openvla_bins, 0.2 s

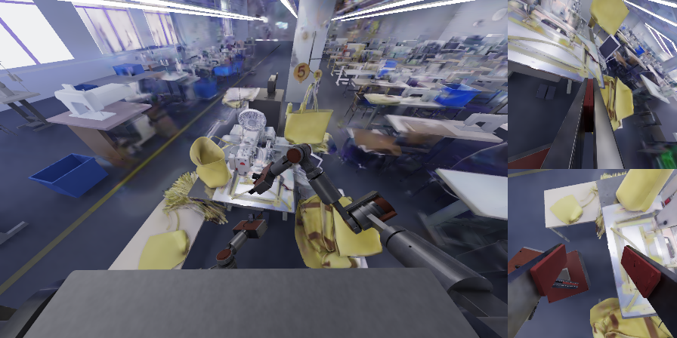R -3 98 746, -54 51 67, 34 -60 73, 62. L 38 264 788, 51 -24 83, 80 -24 -56, 0. Base. Camera 932, 0 -70 -71

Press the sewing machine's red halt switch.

128 128 128 128 128 128 183 128 128 128 128 128 128 0 136 126 131
